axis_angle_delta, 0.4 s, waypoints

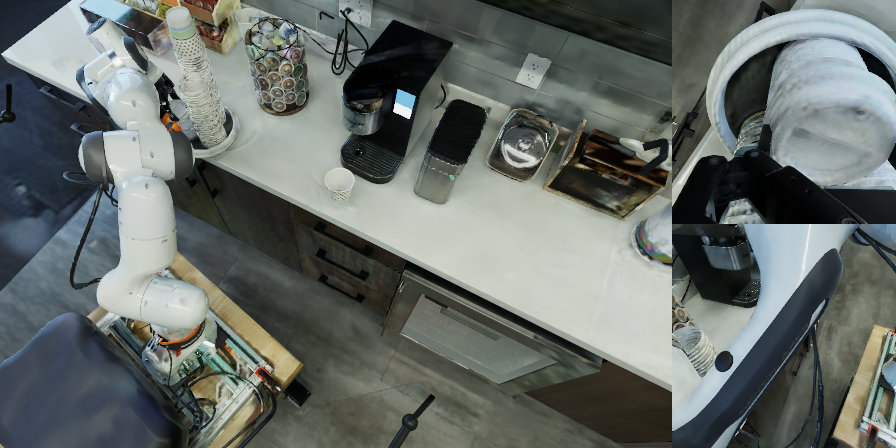R 449 516 115, 21 -22 -95, 70 71 -1, 80. Camera 36 -515 1198, 36 30 -89, 65 -76 1

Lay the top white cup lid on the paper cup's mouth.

position: -10.6 -10.6 0.7; rotation: 0.01 -0.11 0.99 5.2; gripper: 6.9
